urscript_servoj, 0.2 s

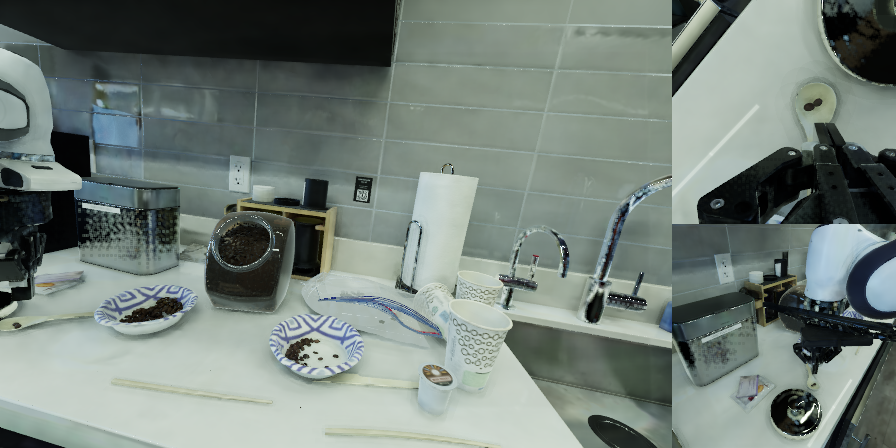R joints 37 3 6 -141 -1 144 69, 345 333 62, -1 1 -100, 42 91 0, 4. Camera 267 -280 301, 84 51 -18, 54 -84 11
servoj([0.6539, 0.0453, 0.1048, -2.4558, -0.0176, 2.5052, 1.1979])
rq_move(243)

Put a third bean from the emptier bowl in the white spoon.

servoj([0.6570, 0.0769, 0.1066, -2.4601, -0.0270, 2.5462, 1.2116])
rq_move(255)
